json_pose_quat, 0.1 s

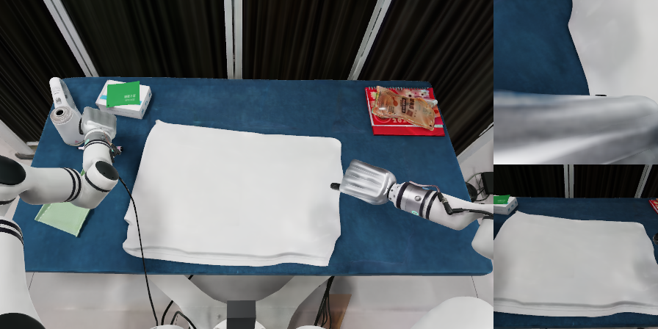R 370 -270 70, 0 0 -100, 39 92 0, 66, tips -27 86 128, -38 139 141, -42 82 97, -58 80 90, -63 82 58. L 519 392 38, -1 25 -97, 100 0 -1, 55, tips 9 84 131, 23 128 147, 29 82 92, 42 78 76, 60 72 74. Camera 21 -2 842, 48 -1 -88, 1 -100 1
{"right": {"position": [0.370, -0.270, 0.070], "rotation": [0.001, -0.199, -0.980, 0.001], "gripper": 0.066, "thumb": [-0.027, 0.086, 0.128], "index": [-0.038, 0.139, 0.141], "middle": [-0.042, 0.082, 0.097], "ring": [-0.058, 0.080, 0.090], "little": [-0.063, 0.082, 0.058]}, "left": {"position": [0.519, 0.392, 0.038], "rotation": [0.093, -0.702, -0.700, -0.088], "gripper": 0.055, "thumb": [0.009, 0.084, 0.131], "index": [0.023, 0.128, 0.147], "middle": [0.029, 0.082, 0.092], "ring": [0.042, 0.078, 0.076], "little": [0.060, 0.072, 0.074]}}

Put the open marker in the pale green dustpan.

{"right": {"position": [0.373, -0.261, 0.061], "rotation": [0.001, -0.199, -0.980, -0.001], "gripper": 0.062}, "left": {"position": [0.520, 0.391, 0.038], "rotation": [0.094, -0.703, -0.700, -0.088], "gripper": 0.052}}
